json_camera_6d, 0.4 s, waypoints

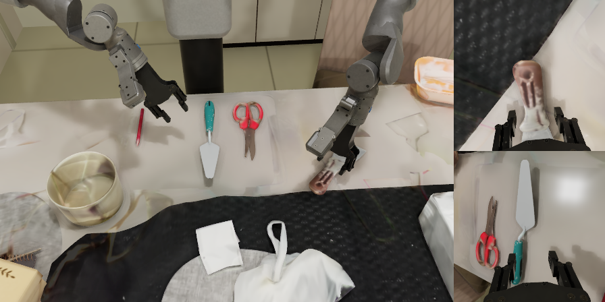R -125 -95 920, 53 67 52, -84 48 24, 46. L 250 29 906, -10 72 69, -72 -53 45, 55. Camera 771, -1 -63 -78
{"right": {"position": [-0.125, -0.095, 0.920], "rotation": [0.087, 0.568, -0.818, -0.844, 0.478, 0.243], "gripper": 0.046}, "left": {"position": [0.250, 0.029, 0.906], "rotation": [-0.687, 0.448, -0.573, -0.719, -0.532, 0.446], "gripper": 0.055}}

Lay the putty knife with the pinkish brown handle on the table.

{"right": {"position": [-0.244, -0.074, 0.896], "rotation": [0.219, 0.609, -0.762, -0.944, 0.330, -0.007], "gripper": 0.046}, "left": {"position": [0.250, 0.029, 0.906], "rotation": [-0.686, 0.449, -0.573, -0.720, -0.531, 0.446], "gripper": 0.055}}
